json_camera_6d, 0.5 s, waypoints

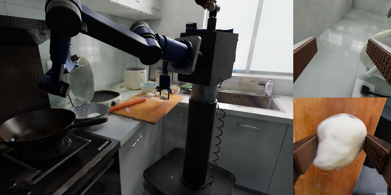R 140 4 1272, 0 94 33, 94 12 -33, 56. L -401 -260 925, 4 -61 79, 20 78 59, 69. Camera 490, 0 -95 -32
{"right": {"position": [0.140, 0.004, 1.272], "rotation": [0.347, -0.307, 0.886, 0.938, 0.117, -0.326], "gripper": 0.056}, "left": {"position": [-0.401, -0.260, 0.925], "rotation": [0.978, -0.139, -0.156, 0.205, 0.778, 0.594], "gripper": 0.069}}

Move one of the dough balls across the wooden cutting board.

{"right": {"position": [0.140, 0.032, 1.282], "rotation": [0.348, -0.308, 0.886, 0.938, 0.116, -0.328], "gripper": 0.055}, "left": {"position": [-0.401, -0.259, 0.925], "rotation": [0.980, -0.135, -0.147, 0.197, 0.779, 0.595], "gripper": 0.070}}
